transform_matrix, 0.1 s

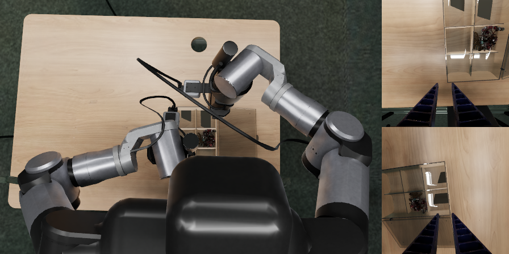R 363 -29 92, -10 27 -96, 99 -4 -11, 25. L 210 73 94, 7 -1 -100, -1 -100 1, 25. Camera 90 21 1403, 16 0 -99, 3 -100 0
right matrix: 0.071 0.993 -0.097 0.363 0.961 -0.042 0.275 -0.029 0.269 -0.112 -0.957 0.092; gripper: 0.025
left matrix: 0.998 -0.009 0.065 0.210 -0.008 -1.000 -0.011 0.073 0.066 0.010 -0.998 0.094; gripper: 0.025

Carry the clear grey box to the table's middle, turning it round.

right matrix: -0.001 0.995 -0.099 0.366 0.962 0.028 0.270 -0.025 0.272 -0.095 -0.958 0.091; gripper: 0.026
left matrix: 0.997 0.033 0.068 0.207 0.034 -0.999 -0.008 0.068 0.068 0.010 -0.998 0.093; gripper: 0.026
